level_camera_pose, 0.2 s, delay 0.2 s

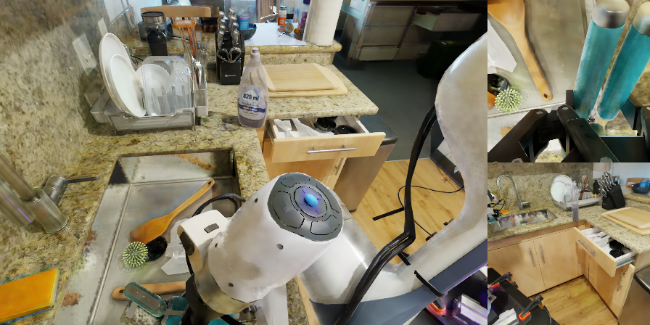R -93 474 120, -45 89 -2, -8 -7 -99, 51. Camera 680, 2 68 73, 100 -2 0
R477618280455589498492493401051

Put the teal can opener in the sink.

R464621291465592482517487402011
